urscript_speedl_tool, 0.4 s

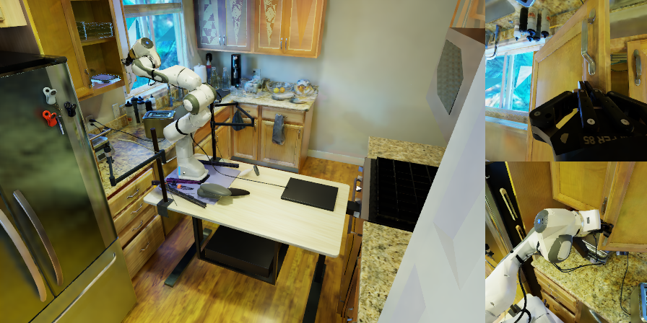R -755 403 1970, -63 46 62, -69 2 -72, 0. Camera 1090, 0 50 86, 100 0 0

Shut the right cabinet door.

speedl(in_tool([-0.032, 0.092, 0.057, -0.11, 0.07, -0.06]), a=5)
rq_move(255)
